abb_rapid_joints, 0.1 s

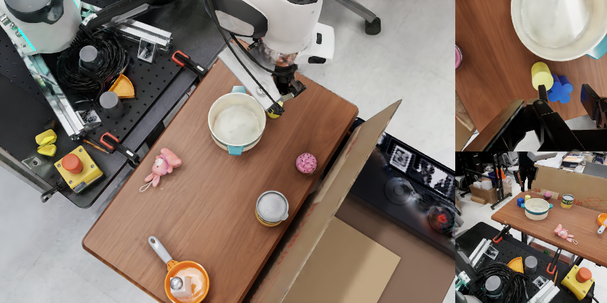R joints 17 16 -1 -125 0 140 -62, 528 157 114, -3 -1 -100, -98 21 2, 42. Camera 733 -250 1041, -19 24 -95, 78 62 0
MoveAbsJ [17.1,15.6,-0.5,-125.5,0.3,139.5,-61.6], vmax, fine, tool0;
g_MoveTo 42.5;

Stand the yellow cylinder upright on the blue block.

MoveAbsJ [15.5,17.9,0.6,-124.3,-0.2,142.3,-70.6], vmax, fine, tool0;
g_MoveTo 42.1;
